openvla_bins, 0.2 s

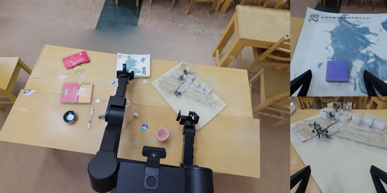R 297 112 1238, 10 -70 71, 99 11 -3, 99. L -152 -200 1403, 2 -53 85, 100 3 0, 84. Camera 1250, 2 -40 -91

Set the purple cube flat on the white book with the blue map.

128 128 128 128 128 128 253 128 134 114 128 128 128 216
